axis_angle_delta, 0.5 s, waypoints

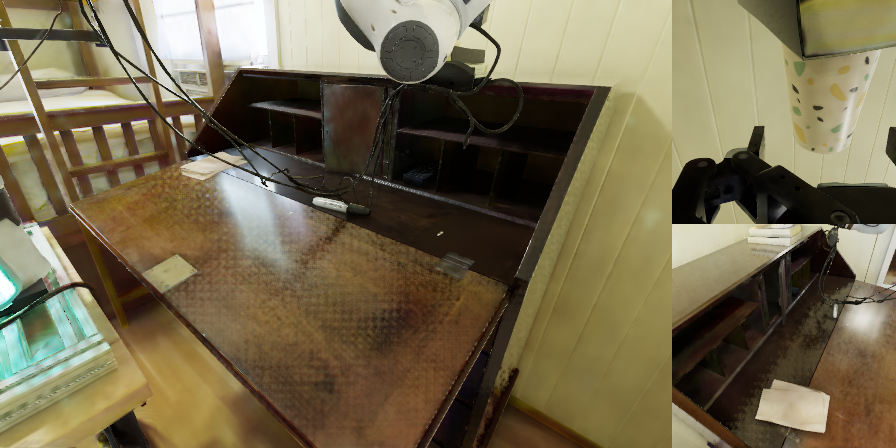R 751 -311 367, 91 35 21, -36 93 1, 84. Camera 60 -665 299, 65 60 -47, 68 -73 0

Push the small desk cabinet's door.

position: -5.3 4.5 -3.6; rotation: -0.52 0.79 0.33 9.9; gripper: 8.3
